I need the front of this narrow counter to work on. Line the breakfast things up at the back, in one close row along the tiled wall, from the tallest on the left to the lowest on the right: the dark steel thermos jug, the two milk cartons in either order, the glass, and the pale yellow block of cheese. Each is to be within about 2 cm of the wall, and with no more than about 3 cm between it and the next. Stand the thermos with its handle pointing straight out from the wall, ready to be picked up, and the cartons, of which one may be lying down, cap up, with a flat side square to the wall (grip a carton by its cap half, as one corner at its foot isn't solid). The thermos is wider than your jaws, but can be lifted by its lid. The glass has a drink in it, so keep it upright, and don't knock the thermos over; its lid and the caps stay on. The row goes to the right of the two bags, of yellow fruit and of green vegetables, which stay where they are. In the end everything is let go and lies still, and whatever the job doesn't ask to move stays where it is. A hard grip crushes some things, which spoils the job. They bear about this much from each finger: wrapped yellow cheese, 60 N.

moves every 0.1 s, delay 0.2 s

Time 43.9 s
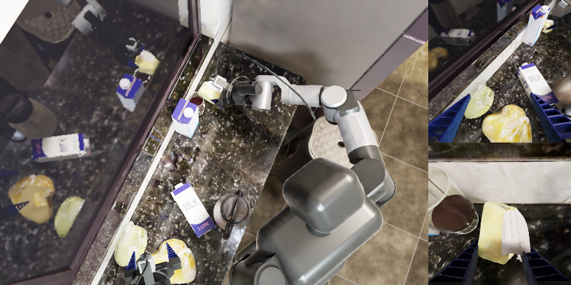C576 R496877395435570528540501592061e595794353 L448815241477559577597503526103e518774153

R500506503
R500507503
R501508503
R502506503
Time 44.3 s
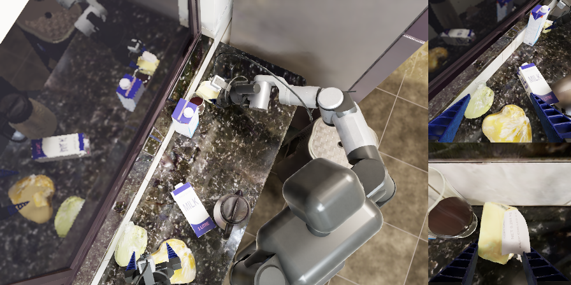C576 R495878396434570528540501592061e593795352 L448815241477559577597503526103e518774153

R503504502
R504504501
R504504501
R504504501
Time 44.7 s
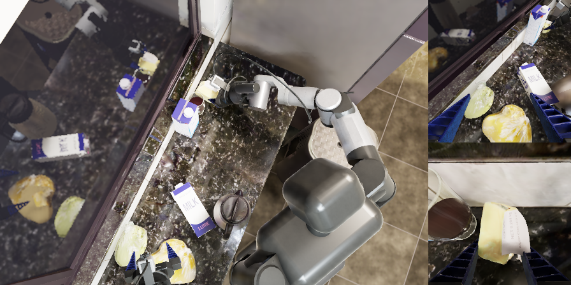C576 R494879397434570528540501591061e592796352 L448815241477559577597503526103e518774153

R504504501
R504504501
R504504501
R503503500
R503503500
R503503500
R503503500
R502503500
R502503500
R503503500
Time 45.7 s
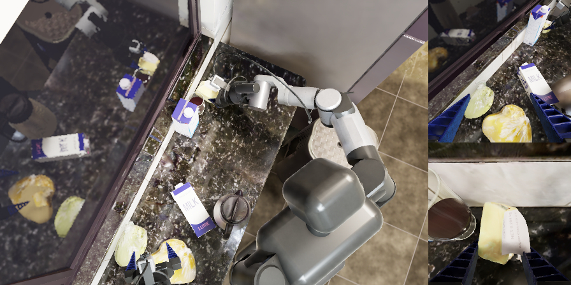C576 R494879397434570528541501591061e592796352 L448815241477559577597503526103e518774153

R503503500
R502503500
R502503499
R503502500
R503502500500501499526
R502503499500501499526
R501502499500500499520
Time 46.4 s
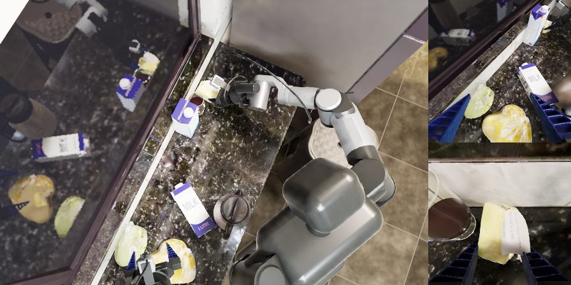C576 R494879397435570529541501591066e592796352 L448815241477559577597503526103e518774153

R496495500
R496495500
R497497500
R498498500
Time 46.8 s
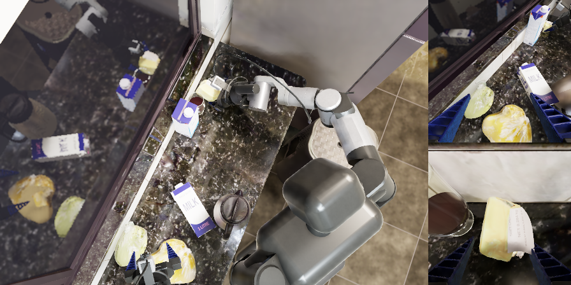C576 R495880397436571529541500591086e592796352 L448815241477559577597503526103e518774153

R502494499
R506491498
R514481495
R520473492
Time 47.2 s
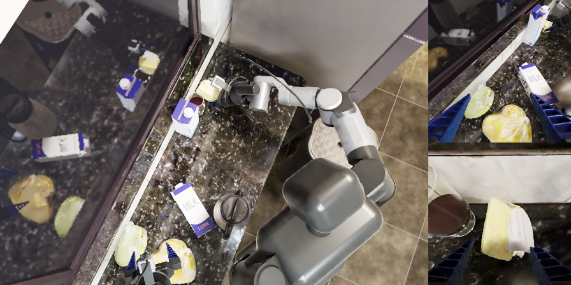C576 R496879396436571529542500591086e594795353 L448815241477559577597503526103e518774153

R526467490
R528465487
R531465488500499501509
R531467488500499501509
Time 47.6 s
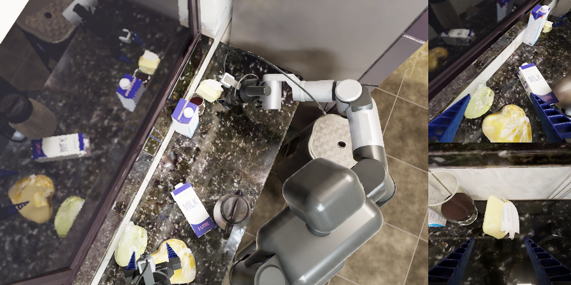C576 R507865394436571530542500591086e609786357 L448815241477559577597503526103e518774153

R524476492500499500513
R515484493500499500509
R507492496500500500505
R502497499
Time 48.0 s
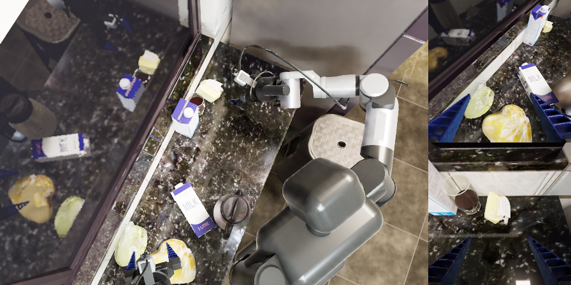C576 R517855391435570529541500591100e620778358 L448815241477559577597503526103e518774153

hold
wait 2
L501501501e499501500
L502504505501501498500e496505501
L505507512502502495500e490510501
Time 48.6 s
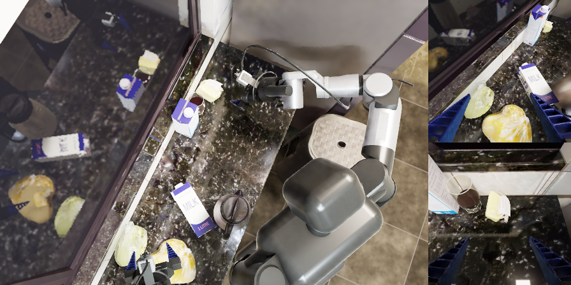C576 R518853390435570529541500591103e622777358 L448815241477559577597504526103e517775153

L508511517503503493500e485514503
L511514522504504491500e482518504
L514516527503505489500e477521507
L517517531503506489500e473523509
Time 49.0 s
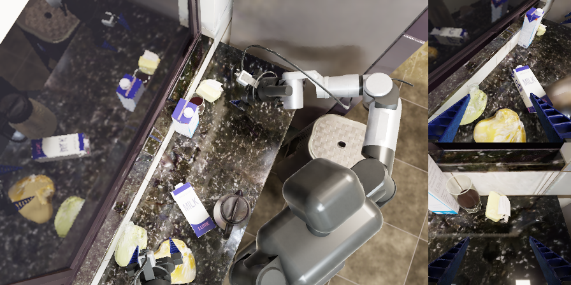C576 R518853390435570529541500591103e622777358 L450819247484558580597495523103e513779154

L520517535502508488500e471523513
L524518537500509487500e466523516
L526517538499510488500e465522520
L528517536497511489500e464519523
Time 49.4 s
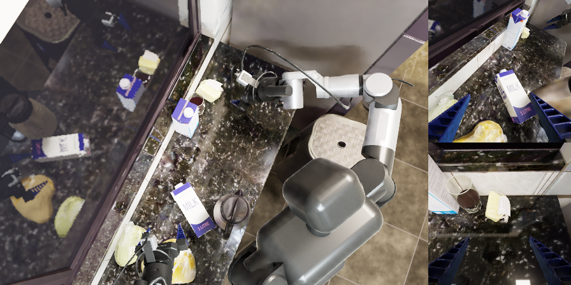C576 R518853390435570529541500591103e622777358 L459827262505557582596475512103e500789160

L528517534494511490500e463515527
L528517531492511492500e463511530
L526516528490511494500e464507532
L522516523488510496500e465502533
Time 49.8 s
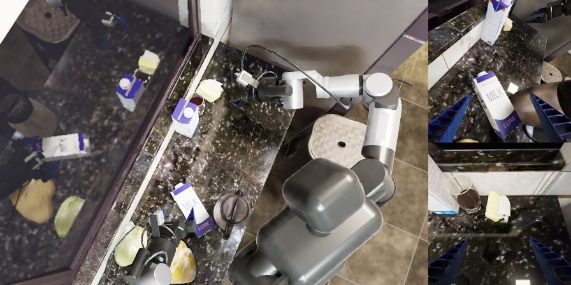C576 R518853390435570529541500591103e622777358 L469834275524560576592462501103e487795169

L517516518487509499500e468497533
L511516512486507502500e471492532
L504514508485505505500e474488531
L496512504485503507500e477485530
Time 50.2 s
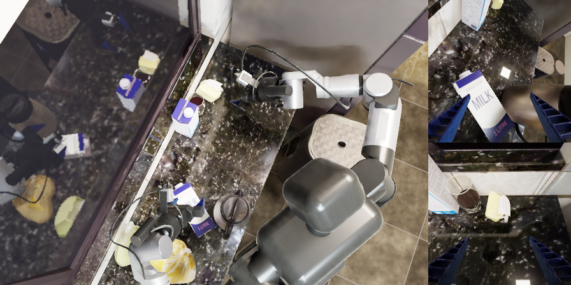C576 R518853390435570529541500591103e622777358 L478842284536573557590457497103e471794184

L489510501485501508500e480482528
L483508498486498509500e483480525
L478504497487497511500e486479521
L475501495488496512500e489478519
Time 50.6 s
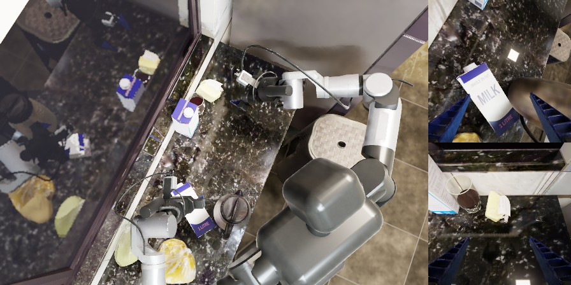C576 R518853390435570529541500591103e622777358 L475846284529586541594466504103e463788194

L472498495490495511500e492479515
L472496493491494511500e494481512
L473495494493494510500e496483510
L477494494494495509500e497485507
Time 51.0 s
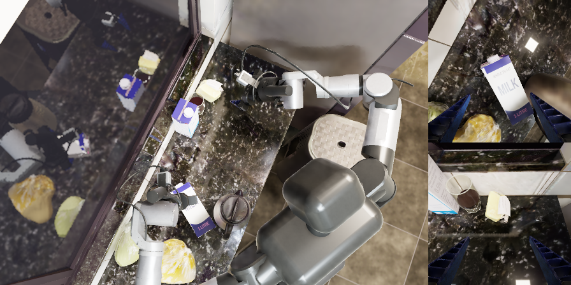C576 R518853390435570529541500591103e622777358 L465846282512596527597483515103e459780201

L480494494495495507500e498488505
L486495496497496505500e499491503
L491497498499497503500e500495501
L497499499e500498500
